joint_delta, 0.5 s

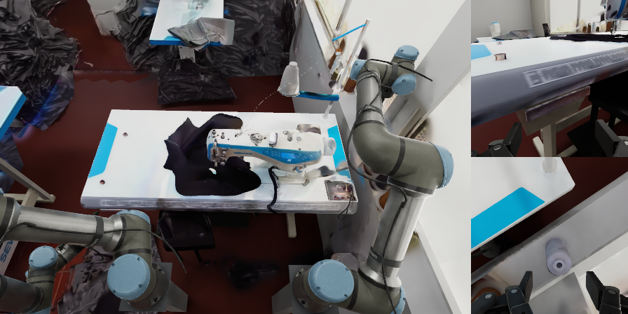R joints -105 -139 -46 -87 89 -75, 741 -644 149, -1 0 -100, 86 -50 -1, 67. L joints 13 -130 -134 -72 45 163, 275 547 -60, 83 -49 -26, -51 -86 0, 88. Camera -128 -1 1083, 54 -1 -84, 1 -100 2

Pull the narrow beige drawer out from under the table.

R500500500500500500499 L486495485524487492500
